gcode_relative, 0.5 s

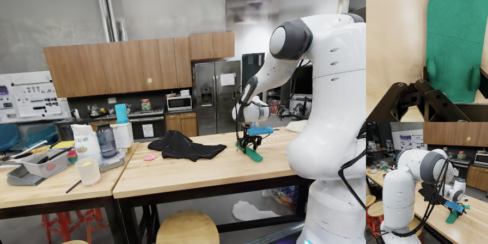R 486 -130 8, -2 1 -100, 17 99 1, 63. Camera -216 455 451, 94 -24 -25, -27 -96 -9

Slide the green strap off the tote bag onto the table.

G91 G1 X0.1 Y0.7 Z-0.6 A0.1 B0.0 C0.0 S22.9
